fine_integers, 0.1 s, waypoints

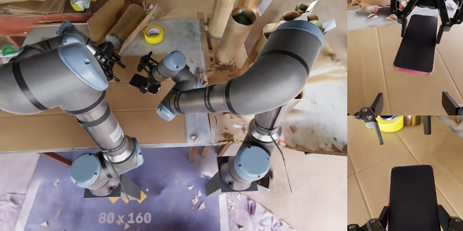R 439 113 121, 27 50 -82, 88 -47 0, 75. L 492 230 138, -14 -58 -81, -97 24 0, 88. Camera -159 -20 928, 45 -1 -89, -4 -100 -1
43855,11292,12070,-23476,-14081,-7395,7485,49172,23038,13817,16034,-20401,5287,8758

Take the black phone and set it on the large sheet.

43861,11269,12130,-23575,-13980,-7396,3486,45946,14483,16123,13314,-22181,4182,8760
